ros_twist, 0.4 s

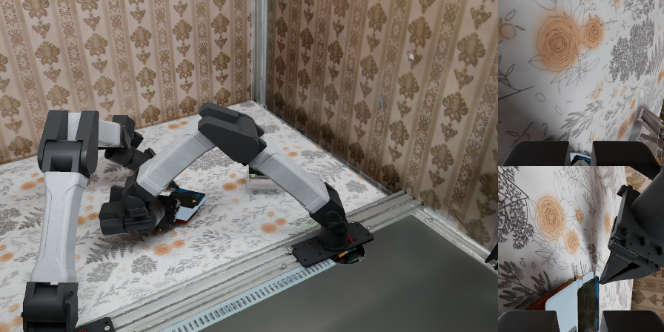R 288 -31 21, 79 -42 -45, 31 -35 88, 8. L 371 -56 22, -2 -73 -68, 0 -68 73, 0. Camera -630 252 762, 74 -39 -55, -47 -88 0

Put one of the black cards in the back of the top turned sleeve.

right_twist: {linear: {x: -0.002, y: 0.007, z: 0.000}, angular: {x: 0.00, y: 0.00, z: 0.00}}
right_gripper: {position: 0.007}
left_twist: {linear: {x: 0.000, y: 0.000, z: 0.002}, angular: {x: 0.00, y: 0.00, z: 0.00}}
left_gripper: {position: 0.000}
